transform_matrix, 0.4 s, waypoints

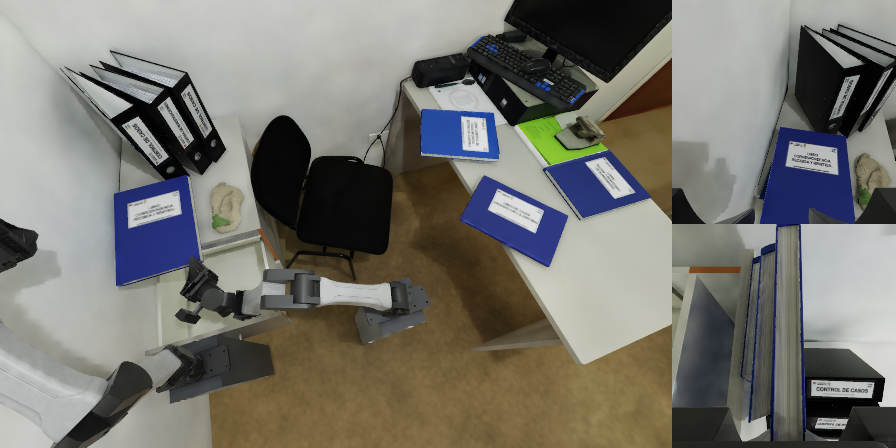R 304 260 28, 79 61 -1, 0 1 100, 25. L 267 424 405, 87 17 -47, 20 -98 1, 46. Camera -92 -87 906, 41 -12 -91, -29 -96 0
right matrix: -0.614 0.002 0.789 0.304 0.789 0.010 0.614 0.260 -0.007 1.000 -0.008 0.028; gripper: 0.025
left matrix: 0.462 0.196 0.865 0.267 0.100 -0.981 0.169 0.424 0.881 0.009 -0.472 0.405; gripper: 0.046

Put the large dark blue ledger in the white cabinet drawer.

right matrix: -0.594 0.002 0.804 0.271 0.804 0.030 0.594 0.239 -0.023 1.000 -0.019 0.029; gripper: 0.000
left matrix: 0.466 0.194 0.863 0.267 0.091 -0.981 0.171 0.424 0.880 -0.001 -0.475 0.405
